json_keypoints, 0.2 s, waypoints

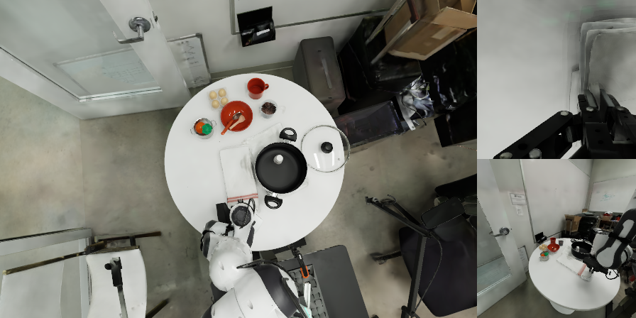R 427 64 48, -1 -2 -100, 99 -11 -1, 9. Camera 470 65 1287, 17 -4 -99, -27 -96 -1
{"arm": {"points": [428.1, 65.7, 167.7, 412.3, 65.3, 47.9, 441.0, 62.0, 47.6]}}

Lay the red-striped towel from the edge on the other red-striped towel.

{"arm": {"points": [432.0, 65.5, 145.0, 421.0, 66.8, 25.1, 440.8, 64.4, 24.9]}}
